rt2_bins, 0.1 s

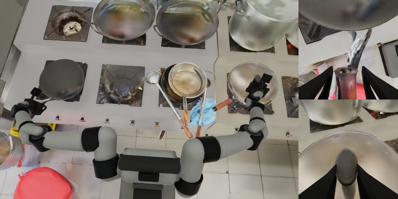R 515 -600 199, 84 -31 -45, -34 -94 0, 33. L 320 658 116, 34 -11 -93, -32 -95 0, 49. Camera -31 0 1286, 34 2 -94, 5 -100 0

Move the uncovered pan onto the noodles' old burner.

0 127 125 123 128 130 125 255 128 129 127 128 128 128 117
